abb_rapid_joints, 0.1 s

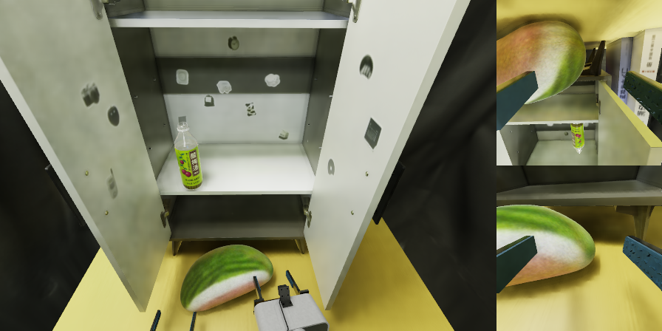R joints -118 109 75 -97 -25 1 4, 432 -80 122, 93 21 -31, 20 -98 -6, 94. L joints -63 -89 144 -71 123 64 60, 351 197 75, 99 -4 -13, 4 100 5, 94. Torso joints 283. Base. Camera 56 -1 812, 81 -2 -58, -2 -100 0
T_ROB_R: MoveAbsJ [-118.4,108.8,74.8,-96.9,-25.3,1.5,4.3], vmax, fine, tool0;
T_ROB_R: g_MoveTo 94.0;
T_ROB_L: MoveAbsJ [-63.4,-88.9,144.5,-71.3,123.3,64.1,59.7], vmax, fine, tool0;
T_ROB_L: g_MoveTo 93.5;
Set_torso [282.8];
Set_base [0.0,0.0,0.0];

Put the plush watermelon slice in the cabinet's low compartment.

T_ROB_R: MoveAbsJ [-117.3,107.9,75.8,-93.8,-17.7,-2.6,13.0], vmax, fine, tool0;
T_ROB_L: MoveAbsJ [-61.7,-91.7,141.9,-71.3,124.8,63.5,79.9], vmax, fine, tool0;
T_ROB_L: g_MoveTo 93.7;
Set_base [0.0,-0.1,0.0];
